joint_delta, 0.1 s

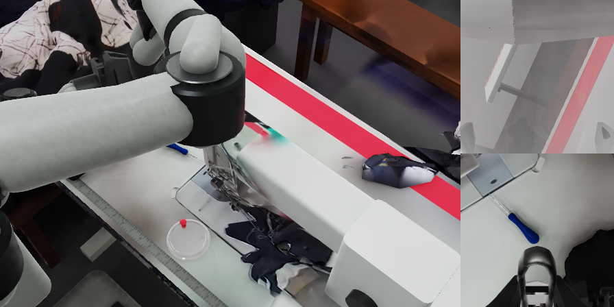R joints -81 23 -81 -97 -76 -72 -22, 342 0 256, 0 -1 -100, -86 51 0, 18. L joints 30 50 -14 -134 -39 4 8, 413 122 177, 92 -38 -10, -27 -42 -87, 69. Camera -10 -506 1034, 39 37 -84, 67 -74 -1

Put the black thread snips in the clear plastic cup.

R539419518586470489509486 L525478531492477485490498
